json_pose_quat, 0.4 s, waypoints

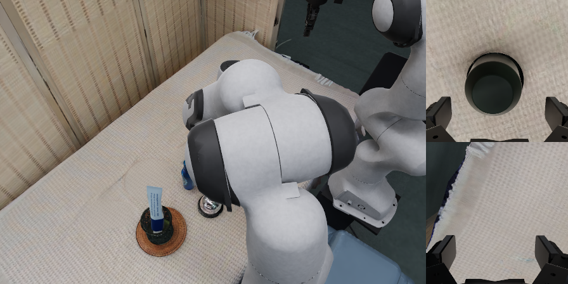R 437 -551 266, 1 1 -100, -48 88 0, 72. L 390 -65 111, 1 -2 -100, -96 26 -2, 85. Camera 24 422 986, 38 -42 -83, -74 -67 1
{"right": {"position": [0.437, -0.551, 0.266], "rotation": [0.003, -0.248, 0.969, 0.002], "gripper": 0.072}, "left": {"position": [0.390, -0.065, 0.111], "rotation": [0.001, -0.606, 0.795, -0.011], "gripper": 0.085}}

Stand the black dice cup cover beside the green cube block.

{"left": {"position": [0.396, -0.062, 0.109], "rotation": [0.004, -0.606, 0.796, 0.002]}}
